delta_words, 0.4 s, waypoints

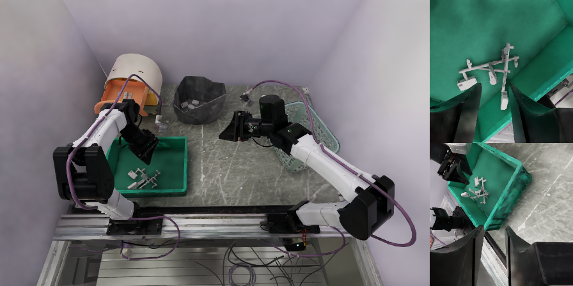R 58 605 395, -82 44 36, 57 64 52, 29. L -246 737 357, 32 94 -7, 69 -28 -67, 38. Camera 852, 3 86 51, 100 -4 0

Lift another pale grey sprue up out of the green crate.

R left 77 down 18 near 13 tipnear 3 ccw 1 tipleft 7 open 1 L right 11 down 12 near 12 tipnear 1 cw 3 tipright 3 close 1
